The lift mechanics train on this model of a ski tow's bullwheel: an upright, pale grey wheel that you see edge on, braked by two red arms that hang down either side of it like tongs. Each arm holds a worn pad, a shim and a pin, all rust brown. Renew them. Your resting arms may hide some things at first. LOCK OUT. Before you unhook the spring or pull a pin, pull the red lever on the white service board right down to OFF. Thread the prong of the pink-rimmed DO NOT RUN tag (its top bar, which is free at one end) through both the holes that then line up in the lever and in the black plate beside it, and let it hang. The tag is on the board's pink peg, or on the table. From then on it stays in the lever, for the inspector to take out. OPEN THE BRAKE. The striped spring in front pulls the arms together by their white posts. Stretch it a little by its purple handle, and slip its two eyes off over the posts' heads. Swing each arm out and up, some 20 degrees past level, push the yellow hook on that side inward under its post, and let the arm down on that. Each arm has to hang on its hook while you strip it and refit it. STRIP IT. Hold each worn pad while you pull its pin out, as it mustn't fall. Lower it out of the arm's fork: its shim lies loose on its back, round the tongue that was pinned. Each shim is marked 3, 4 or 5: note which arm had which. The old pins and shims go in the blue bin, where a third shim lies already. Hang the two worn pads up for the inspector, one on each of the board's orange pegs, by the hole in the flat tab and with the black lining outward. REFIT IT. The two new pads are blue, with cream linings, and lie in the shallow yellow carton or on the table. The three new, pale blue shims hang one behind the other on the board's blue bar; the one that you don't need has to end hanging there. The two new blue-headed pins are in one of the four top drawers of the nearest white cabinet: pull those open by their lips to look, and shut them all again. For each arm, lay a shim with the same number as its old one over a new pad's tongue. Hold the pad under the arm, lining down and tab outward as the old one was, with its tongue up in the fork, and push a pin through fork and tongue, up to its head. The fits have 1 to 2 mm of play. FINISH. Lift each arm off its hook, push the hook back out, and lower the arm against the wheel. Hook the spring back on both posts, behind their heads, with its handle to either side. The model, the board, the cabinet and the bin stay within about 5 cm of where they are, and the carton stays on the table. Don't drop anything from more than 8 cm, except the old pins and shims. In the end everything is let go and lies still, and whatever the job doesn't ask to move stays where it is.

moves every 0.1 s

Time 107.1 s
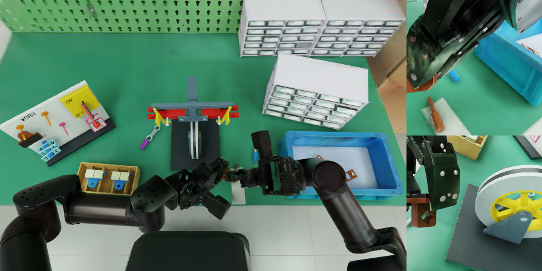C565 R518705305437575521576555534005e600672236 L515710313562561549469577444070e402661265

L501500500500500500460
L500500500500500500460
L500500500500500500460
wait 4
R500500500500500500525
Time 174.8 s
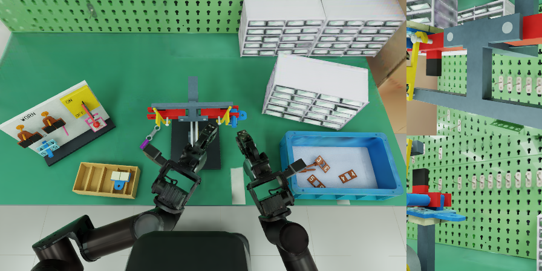C565 R526680331462500592500600500027e577691199 L506669331551500586500400499023e408685241

hold
hold
R499499506 L503500504500501500477
R498499512500501500500 L505500509500501500477
R496499517 L505499515500500500487
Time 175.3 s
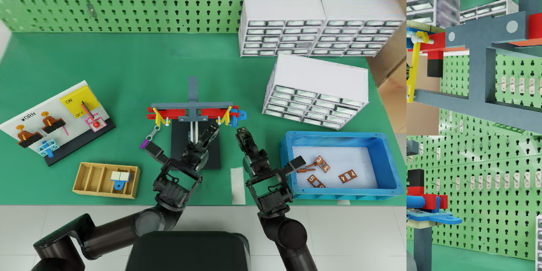C565 R526679334462500593500600500027e576692202 L508670332552500585500400500000e409685242

R493500519 L506499517
R495500514 L505498514
R496500509 L502498509500501500500
R498501504 L500499505
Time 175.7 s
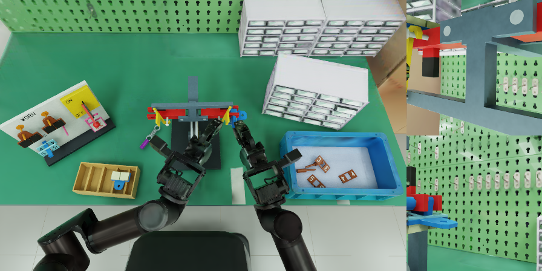C565 R524678339462500593500600500027e574693207 L510669336553500585500400500000e412684245

R499502501e505498503 L498500504
R500503500e506498502 L499501502
L499500502
L499500502
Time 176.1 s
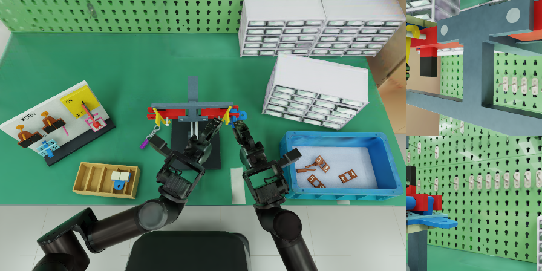C565 R524679339463500593500600500027e575693208 L510669337553500585500400500000e411684245

L499500502
hold
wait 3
R500500500500500500483
R500500500500500500483
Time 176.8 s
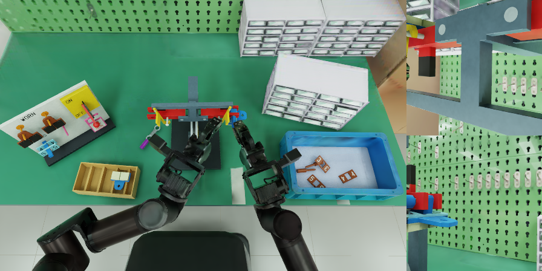C565 R524679339462500593500600500018e575692208 L509669337553500585500400500000e411684246

R500500500500500500488
R500500500500500500495
hold
hold
R500500500500500500506
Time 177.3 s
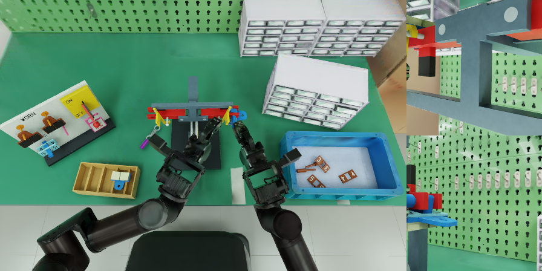C565 R524679339462500593500600500014e575692208 L509669337553500585500400500000e411684246

hold
R500500501
R500500502
R499494502
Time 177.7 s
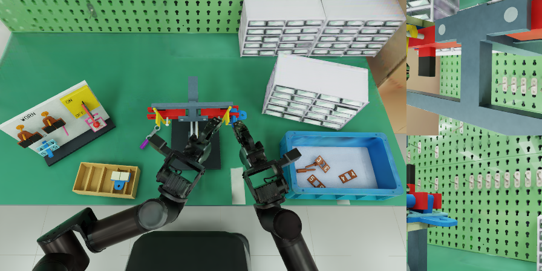C565 R524679340462500593500600500014e575692208 L509669337553500585500400500000e411684246

R499489501
R498483500
R497480500
R497483500
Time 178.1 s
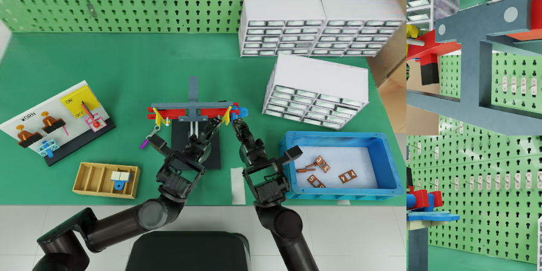C565 R523675340462501593501600499014e575693210 L509669337553500585500400500000e411684246

R498487500e504498505
R499493500e505498504
R500496500
R500497500
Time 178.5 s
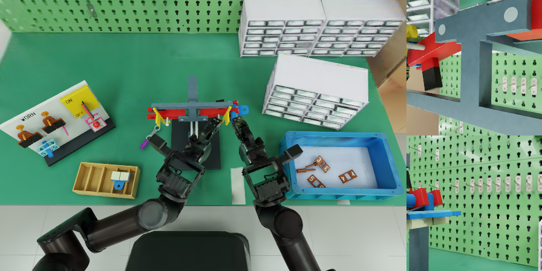C565 R523673340462501593500600499014e576692211 L509669337553500585500400500000e411684246

R500497500
R500497500
R500498500
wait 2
L503500500
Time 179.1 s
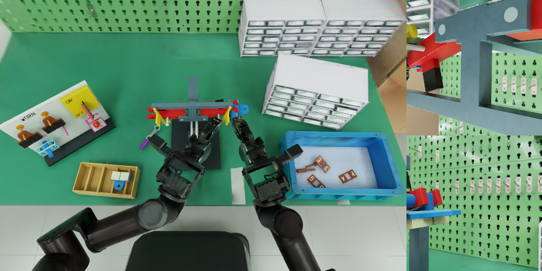C565 R523672340462501593500600500014e576692211 L509669337553500585500400500000e412684246

L506500500
L508500500
L508500500
L506500499
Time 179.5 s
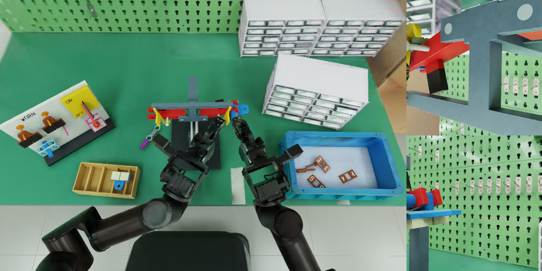C565 R523672340462500593500600500014e576692211 L512669337553500585500400500000e414685246

L506500499
L507500499
L507500499
L504499499
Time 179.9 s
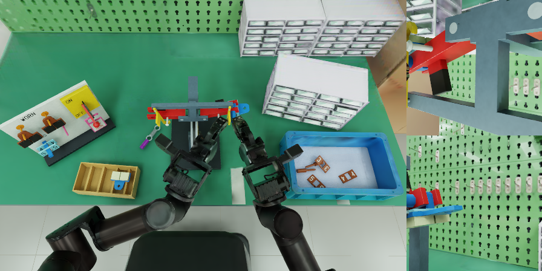C565 R523672340462500593500600500014e576692211 L514669338552500585500400500000e416685247

L503499499
L500500500
hold
hold
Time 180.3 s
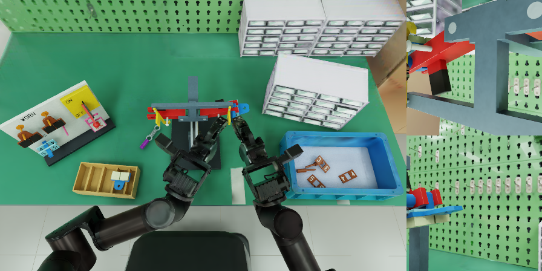C565 R523672340462500593500600500014e576692211 L514669338553500585500400500000e415685247

hold
hold
L495499493
L490499486
R502508501 L486501481499499500500
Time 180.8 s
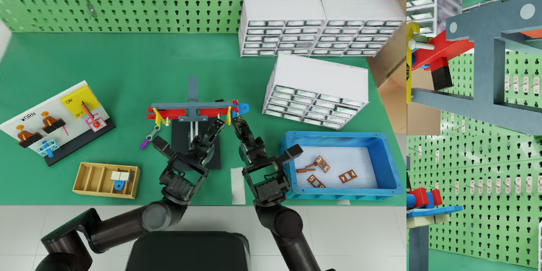C565 R523672340462500593500600500014e576692211 L511669335553500585500400499000e413685245

R503516501 L485502478
R503528501 L489501483
R502534500 L492502489
R498535500 L496501494
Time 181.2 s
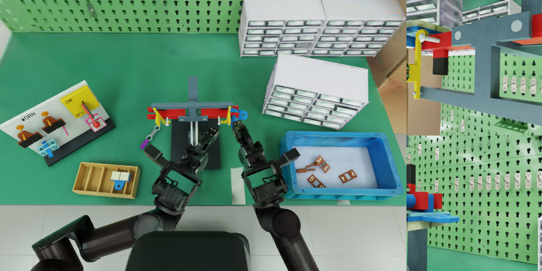C565 R524679340462499593500600501014e576692209 L507669329552500585500400500000e408685241

R495534500 L498501497
R490532500
R487530499
R483526499
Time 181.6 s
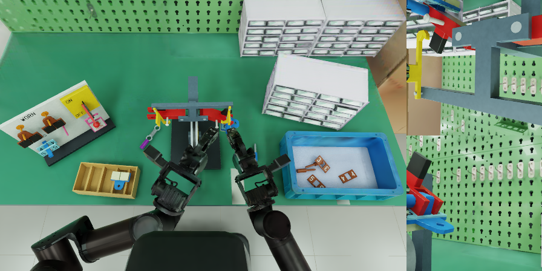C565 R520691340463500593500600500014e573693208 L507669329552500585500400500000e408685241

R480524499
R476521499e491503507
R474518499e492502509
R472514499
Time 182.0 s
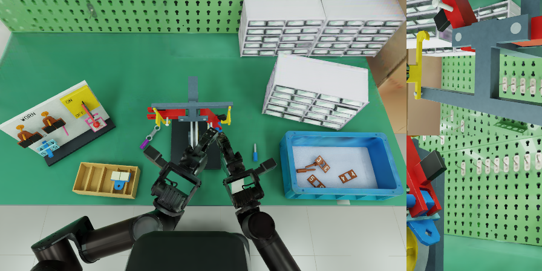C565 R510700340463500593500600500014e568694210 L507669328552500585500400500000e408685241

R472510499
R478506499
R485504499
R493502499e505499507
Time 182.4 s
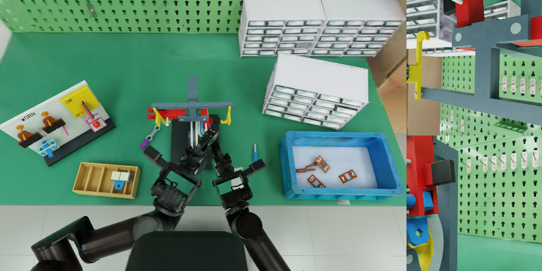C565 R503702339463500593500600500014e564695212 L507669328552500585500400500000e408685241

R497501499e508498506
R498501499
R498501499
R498501499
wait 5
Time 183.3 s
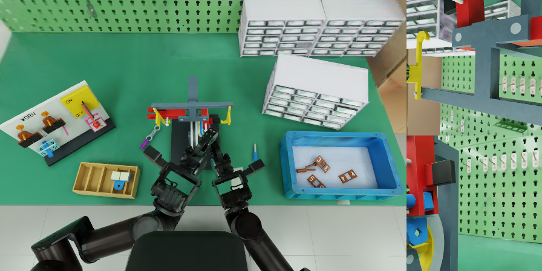C565 R503702339463500593500600500014e565695213 L507669328552500585500400500000e406684240

R499501500500500501516 L491506498499502505540
R499501500500500500516 L481513495497504510540
R504501493500501500511 L465521493495506517540
R509500486e515497491 L455526490495508523540
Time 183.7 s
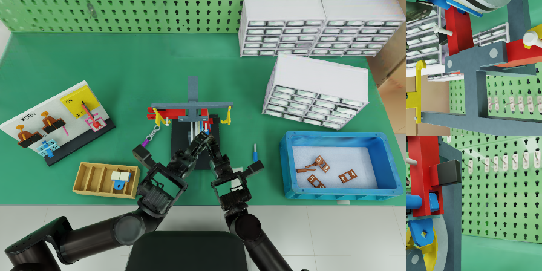C565 R503702337463500593500600500029e566695212 L497677325557517580519402506047e394677239

R512501479e520495486 L447528490495509525539
R511501476 L446529489493510526526
R508502481 L445529490493510526511
R506502488 L445527491494509526500e468455486
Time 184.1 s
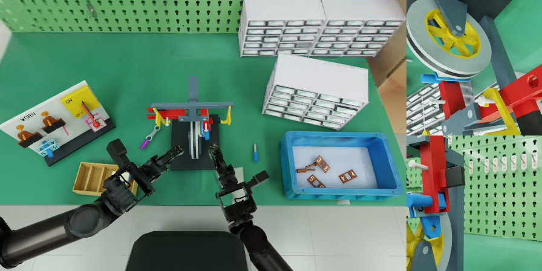C565 R506702330462500593500600500029e572693206 L476692319557547568556418511079e374656234

R505500495 L445529491494509526500e477461486
R504500499 L445531491494509526500
R503499501 L443531492493509527500
R503499501 L444530492493509526500
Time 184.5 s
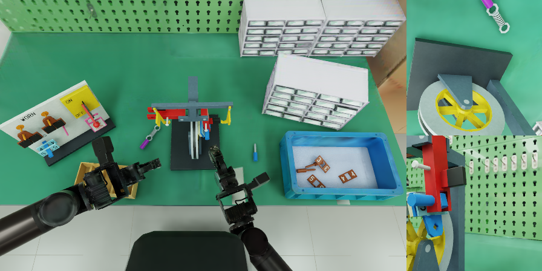C565 R506702329462500593500600500029e573693205 L453706313542574553584446508079e367643230

R503499501 L444530492493509525500
R503499501 L445531491493509526500
R503499501 L449528492494509524500
R502500501 L454526493494508521500
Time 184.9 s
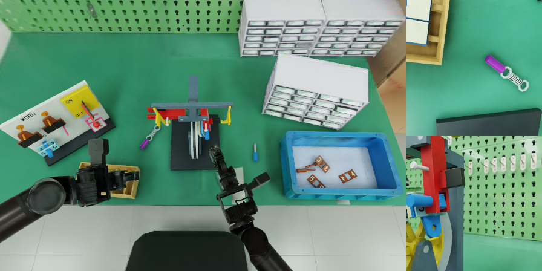C565 R506702329463500593500600500029e573693205 L431719308518590540598481498079e366640230

L465519495496505516500
Re505499503 L476514497497504512500
Re505499503 L482511497497504509500
L485509498498503507500
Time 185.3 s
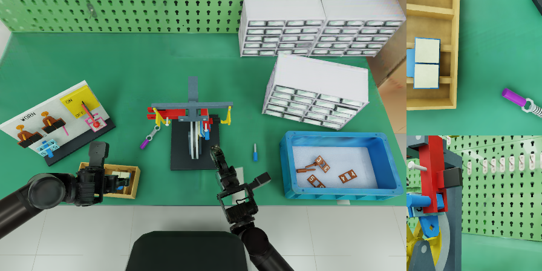C565 R507702329463500593500600500029e574693206 L421725306505594535600498493079e367640231

L491504500499501504500
L498501501
L501499502
hold
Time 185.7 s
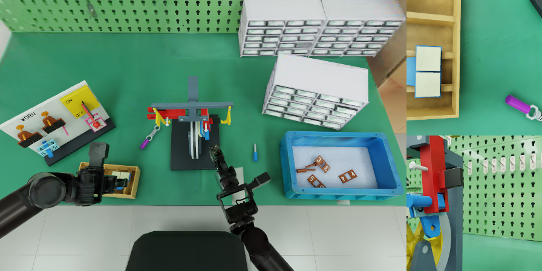C565 R507702329463500593500600500029e574693206 L420726305502594534600500492079e367641232

hold
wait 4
L500507503
L500515505
L501526507
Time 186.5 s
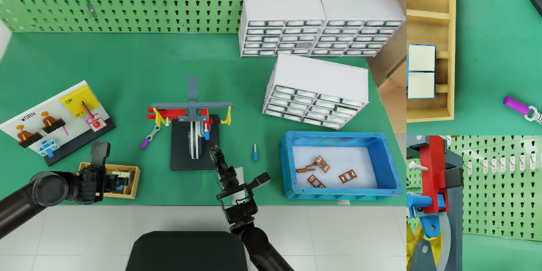C565 R507702329463500593500600500029e574693206 L420729308503594535600500492079e368643233

L502533508
L502530506
L501524504
L500516502
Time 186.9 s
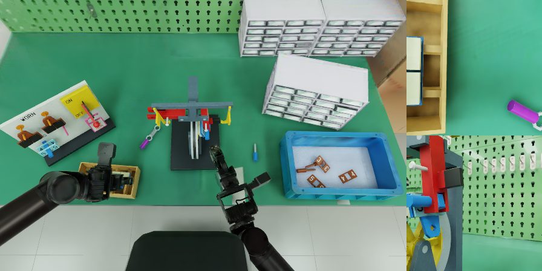C565 R507702329463500593500600500029e574693206 L420740311503594534600500492079e371649236

L500511500
L499506500
L500503499
hold
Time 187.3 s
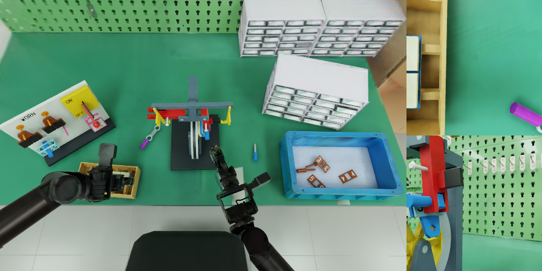C565 R507702329463500593500600500029e574693206 L420742311503594534600500492079e372650237

hold
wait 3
L500501499500501500460
L500500500500501500460
L500500500500500500460
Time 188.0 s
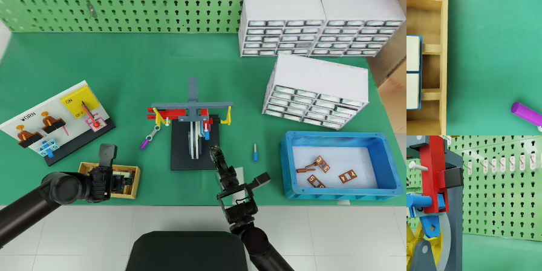C565 R507702329463500593500600500029e574693206 L420742311503594534600500492070e372650237

L500500500500500500460
L500500500500500500460
hold
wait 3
R491501493496498502540 L500490500
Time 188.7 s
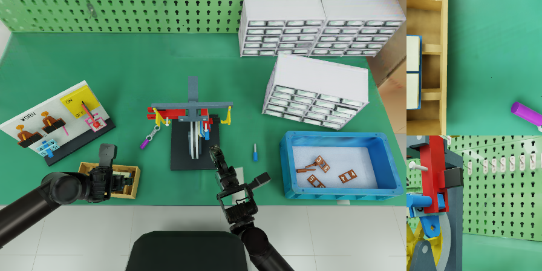C565 R506702329463501593499600499035e573693206 L420742310503594534600500492070e371650236

R482502487492496505540 L500479500
R464502474485492510540 L499465503
R452504465479489514530 L499458504
R448501463479489515519 L504461506505506500490
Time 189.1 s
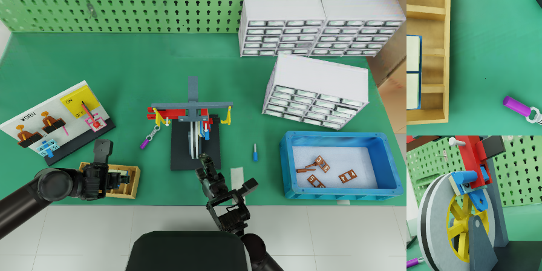C565 R492705318451517585487596474084e571693203 L421729310503594534600500490070e369645235

R453501466480490513508 L509467507509511500490
R461500472484492511500 L517479506514519499490
R469499478488493509500 L523488506519526498490
R479500485492496506500 L526493502519529498490
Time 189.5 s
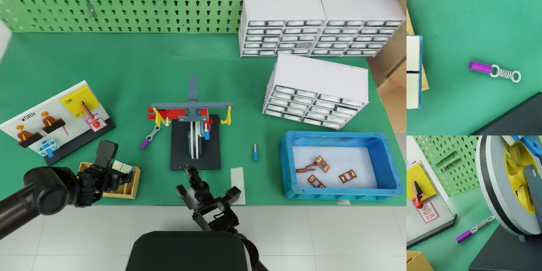C565 R477706307439527574478585452089e566694200 L428721314518583552592505460070e366640231

R487498491495498504500 L527495499519529499490
R493499495497499502500e506500508 L527496500519529499490
R498498498e510499510 L528497498519530499490
R499497500 L527497499519529499490
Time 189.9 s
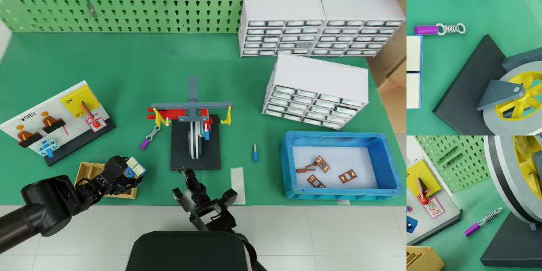C565 R475706306437528573477582448089e567694202 L441717315546565561566522428070e365639227

R499497500 L524499499518529499490
L524499501519529499490
L523499503519528499490
Re506499507 L524499503519529498490
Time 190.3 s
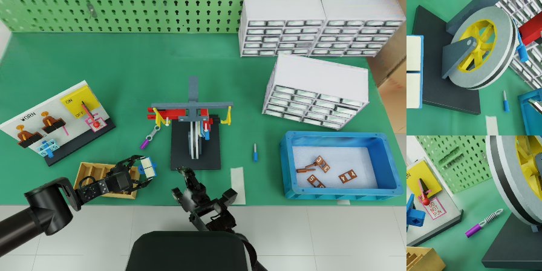C565 R475706306437528573477582448089e567694202 L452716315573547550530545416070e368646229

Re507499508 L523497505520529498490
L522496507521528499490
L523495509521528499490e530536528
L521494510519526499490e534534532
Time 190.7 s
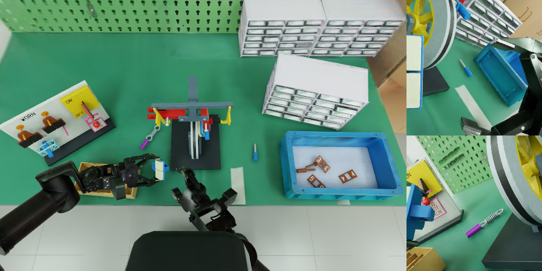C565 R475706306437528573477583449089e569694204 L463714315591534525494568427070e377658239

L519493511518522498490
L514494511514517499490
Re506499506 L510494511510512499490
Re506499507 L507496508508509500490
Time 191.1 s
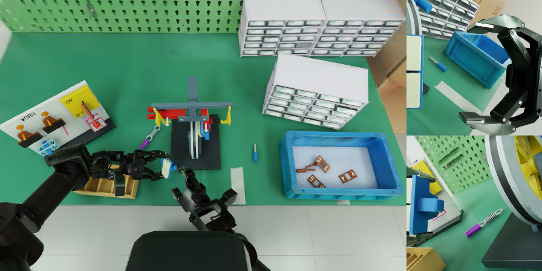C565 R475706306437528573476582448089e569694205 L469713316595529508481579443070e389665251

L507496506507508500490
L503496505504504499490
L501496505
L499498503
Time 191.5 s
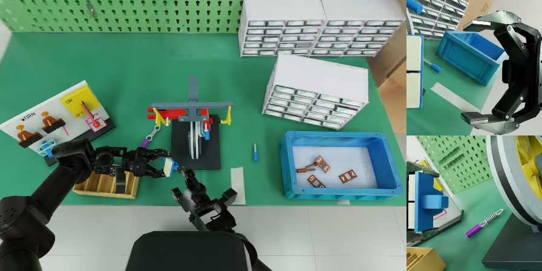C565 R475706306437528573477583449089e570694205 L471713317596528503477583448070e394666256

L499498502
L499498502
L500498502
hold
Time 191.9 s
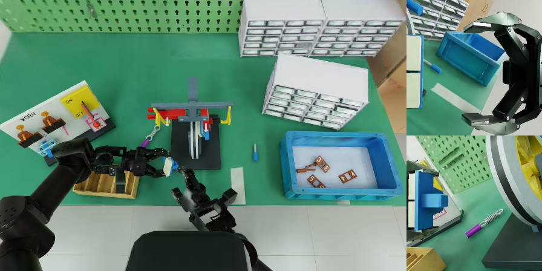C565 R475706306437528573477583449089e570694206 L471712318596528503477583449070e394665256

hold
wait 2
R496503507
R492506515
R488508520
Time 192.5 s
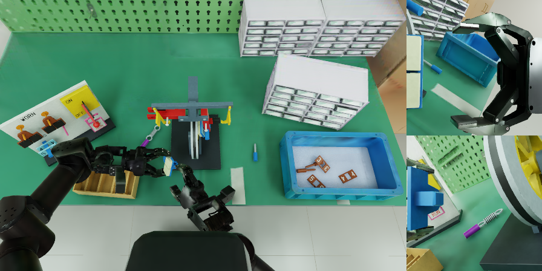C565 R473707309437528573477582448089e568695208 L471712318596528503477583449070e395665256

R485508522
R488505516
R491502510
R495502504e501499511
